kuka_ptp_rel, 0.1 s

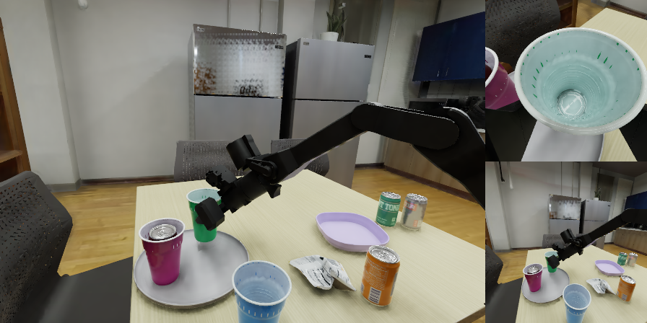R joints 23 134 97 -4 -12 -10, 550 276 104, 60 48 -64, 62 -78 0, 74. Camera 19 425 393, 88 -39 -26, -40 -92 3

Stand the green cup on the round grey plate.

PTP_REL {A1 -0.02, A2 0.15, A3 -0.14, A4 0.34, A5 -0.02, A6 -0.01}
GRIP(72.6)
